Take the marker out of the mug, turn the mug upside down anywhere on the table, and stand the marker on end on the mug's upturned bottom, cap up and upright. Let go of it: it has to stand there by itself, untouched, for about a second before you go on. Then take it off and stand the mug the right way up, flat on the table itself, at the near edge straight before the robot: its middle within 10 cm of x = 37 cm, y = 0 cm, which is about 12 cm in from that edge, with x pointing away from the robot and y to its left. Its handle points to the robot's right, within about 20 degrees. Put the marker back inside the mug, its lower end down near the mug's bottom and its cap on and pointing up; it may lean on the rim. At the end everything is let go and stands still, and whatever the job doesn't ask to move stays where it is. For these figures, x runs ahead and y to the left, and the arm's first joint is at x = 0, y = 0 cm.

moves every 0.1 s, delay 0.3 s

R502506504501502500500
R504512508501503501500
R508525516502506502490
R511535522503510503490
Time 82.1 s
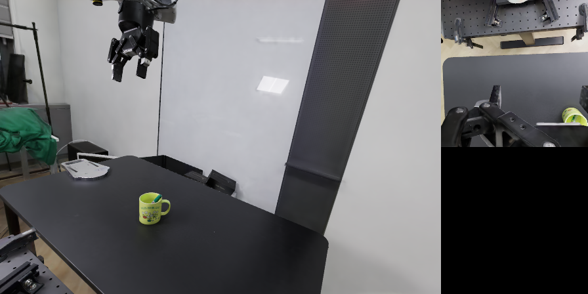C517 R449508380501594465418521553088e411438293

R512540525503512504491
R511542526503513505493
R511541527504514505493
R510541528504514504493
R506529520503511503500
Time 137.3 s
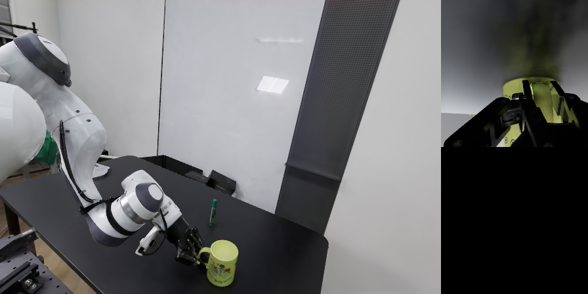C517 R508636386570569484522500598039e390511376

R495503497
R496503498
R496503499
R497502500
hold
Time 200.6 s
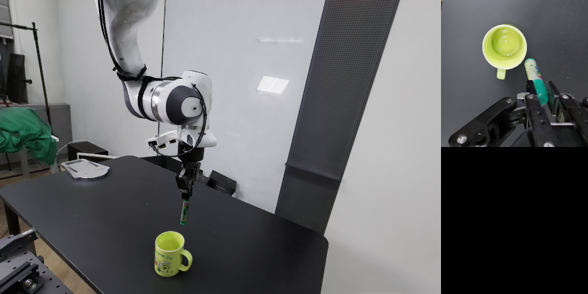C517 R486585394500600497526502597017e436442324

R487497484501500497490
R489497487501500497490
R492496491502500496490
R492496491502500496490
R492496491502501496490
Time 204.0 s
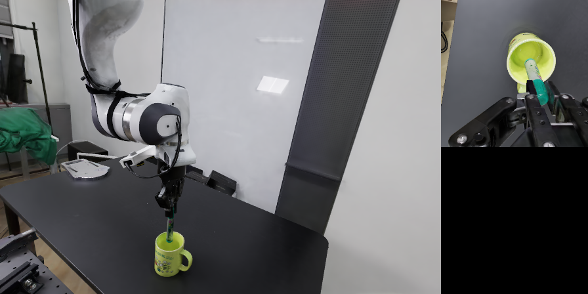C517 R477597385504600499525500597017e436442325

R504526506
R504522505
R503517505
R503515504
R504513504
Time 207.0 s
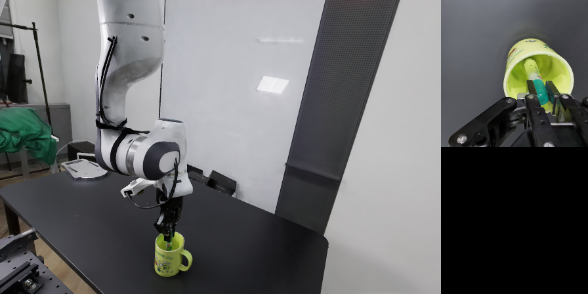C517 R478615386505600498526501597017e445452342

R500498499500500500507
R500498499
R500498499
R500498499
hold
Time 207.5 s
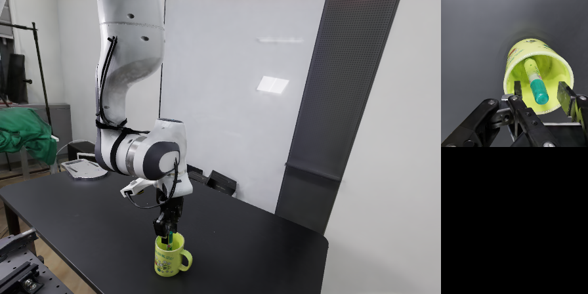C517 R478615386505600498526500597046e444452342

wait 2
R499500498
R498493498
R498487498
R498469498
R497453498
R496444497
R495440496
R494451495
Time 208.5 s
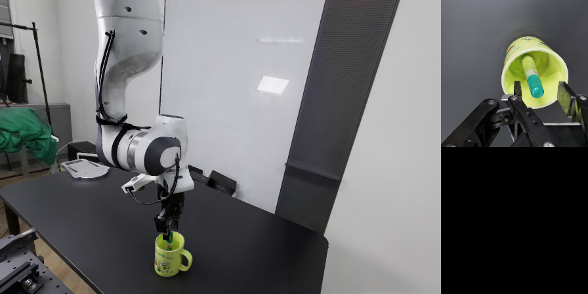C517 R479607387505600498527501596046e441448335

R493465495
R493482496
R494495497
R495501498
R497504499
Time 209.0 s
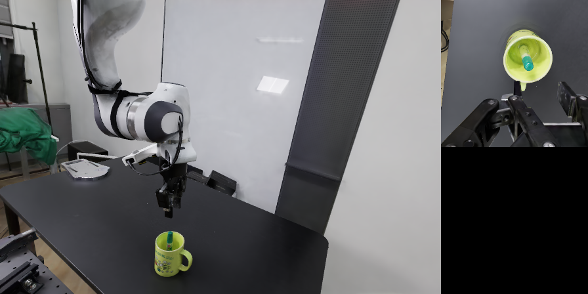C517 R479592386506600498528500596046e435441323

R497503500
R498502501
R498502501
R498502502
R498502502
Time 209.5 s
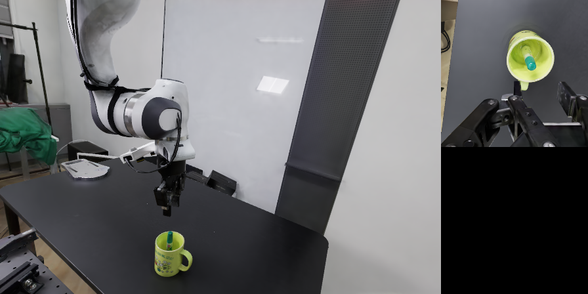C517 R478591385506600498527500596046e433440321

R499502501
R499502501
R500502500
R501502500
R501502500
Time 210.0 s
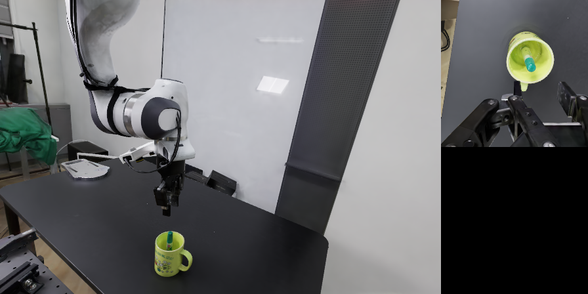C517 R477591386506600498526500597046e433440321

R501502500
R501502500
R501501501
R502501501
R502500502
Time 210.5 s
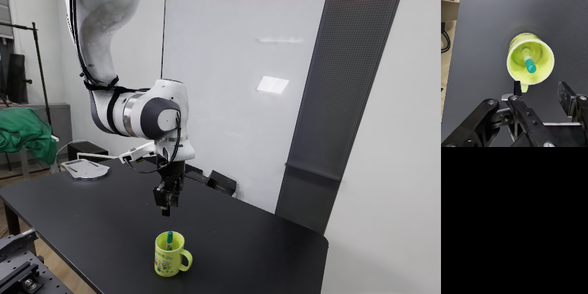C517 R477592385505600498526501597046e433440321

R502500502
R501499502
R501499502
R501500502
R501499502
R501500502
R501500502
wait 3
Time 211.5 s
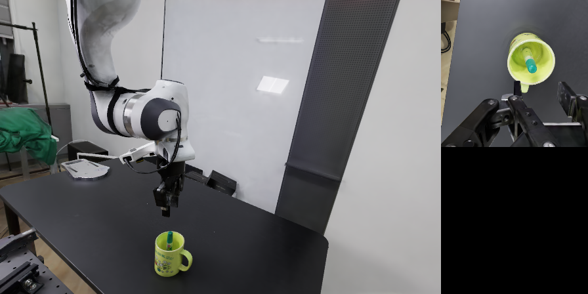C517 R477592385505600498526501597046e434440321

hold
hold
hold
hold
hold
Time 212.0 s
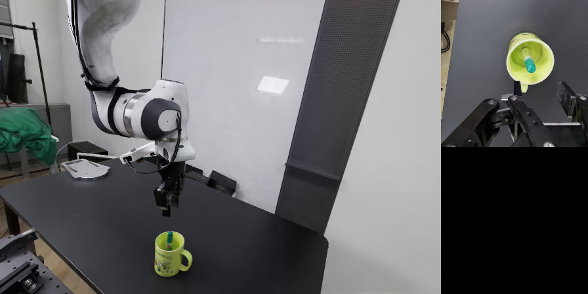C517 R478592386505600498526500597046e434441321

done
